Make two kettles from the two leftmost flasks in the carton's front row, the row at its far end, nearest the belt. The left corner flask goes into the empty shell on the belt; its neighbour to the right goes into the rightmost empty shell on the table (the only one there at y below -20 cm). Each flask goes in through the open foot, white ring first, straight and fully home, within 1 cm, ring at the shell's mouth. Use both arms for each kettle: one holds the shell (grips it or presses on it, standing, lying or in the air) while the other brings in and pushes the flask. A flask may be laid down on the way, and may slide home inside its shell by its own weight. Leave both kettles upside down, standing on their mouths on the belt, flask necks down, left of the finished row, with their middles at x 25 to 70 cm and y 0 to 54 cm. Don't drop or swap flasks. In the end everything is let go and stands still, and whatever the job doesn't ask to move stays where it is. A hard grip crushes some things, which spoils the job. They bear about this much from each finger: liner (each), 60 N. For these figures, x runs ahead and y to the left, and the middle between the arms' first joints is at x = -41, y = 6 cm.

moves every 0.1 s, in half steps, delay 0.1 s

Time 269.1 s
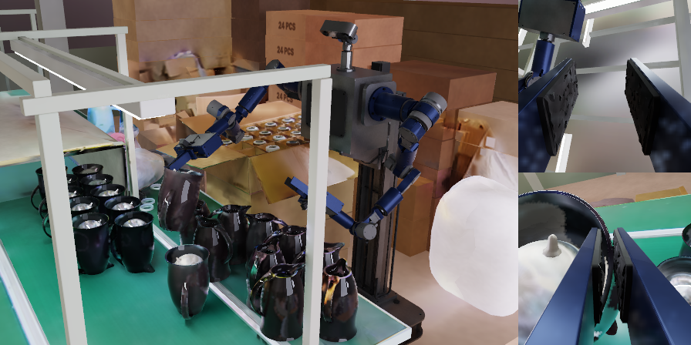C520 R427645647440538430432523570007e477644768 L527655664423438488541465416031e636663702

R455576460515512488494
R467582473521510480494
R478590486525508473494
R488594489521504476494
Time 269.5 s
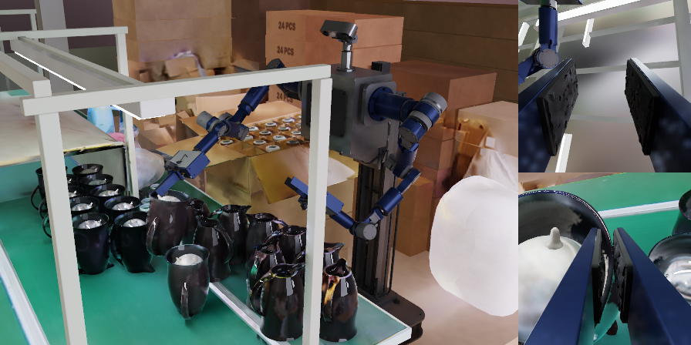C520 R418664642441556442442520579007e481637757 L527655664423438488541465416031e636663702

R493596496516502480494
R497592498511502488494
R498588499506502494494
R501568498
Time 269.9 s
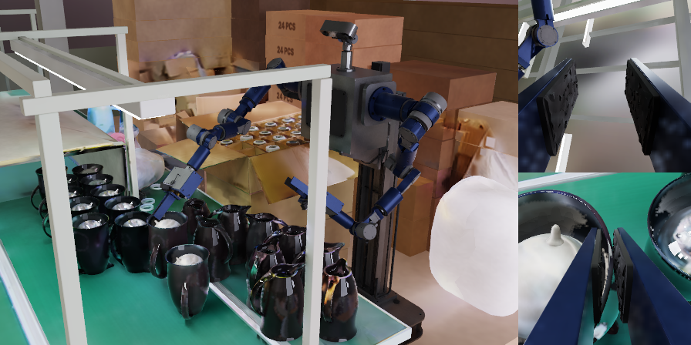C520 R418684641446566448445519581007e483630751 L527655664423438488541465416031e636663702

R502548501
R501530498
R500522500
R500514500
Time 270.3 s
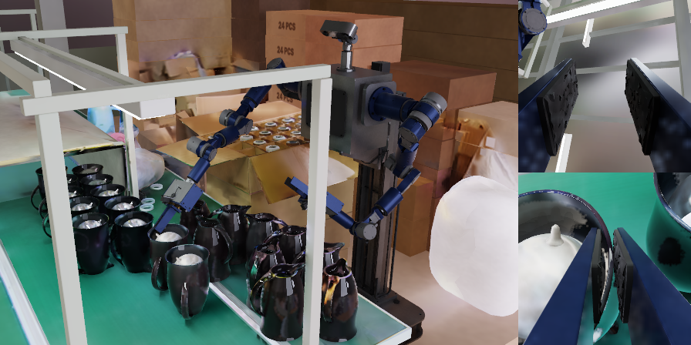C520 R417691641446566448445520581007e485630749 L527655664423438488541465416031e636663702

R502514501
R502508501
hold
hold
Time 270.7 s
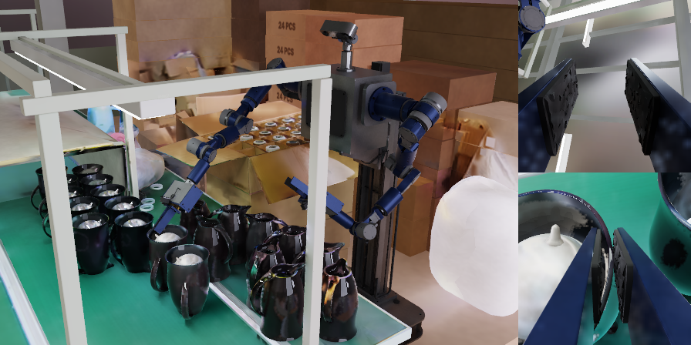C520 R417691640446565447445520581007e485629748 L527655664423438488541465416031e636663702

hold
R500502500501500498514
R500500500501500498513
R502500501500498500505
hold
R505490503
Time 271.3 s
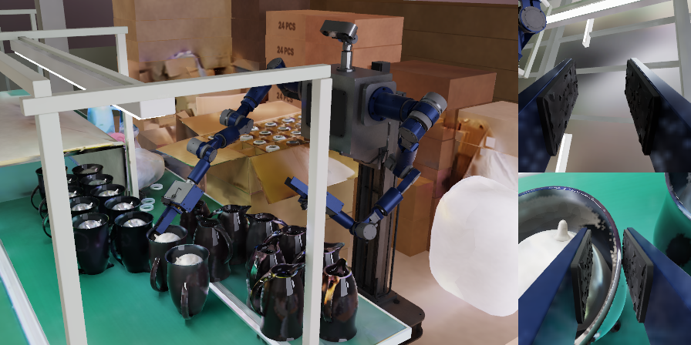C520 R418691640447566446445521581019e485630749 L527655664423438488541465416031e636663702

R506478509
R513460513
R518450519
R525438531
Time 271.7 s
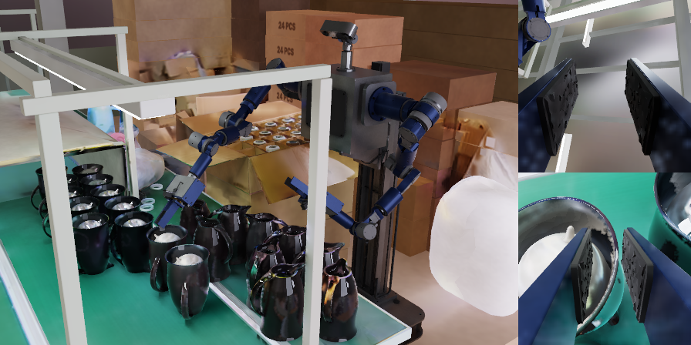C520 R420683643447566447445520581019e483635753 L527655664423438488541465416031e636663702

R530428542
R532424543
R530432544
R524452533
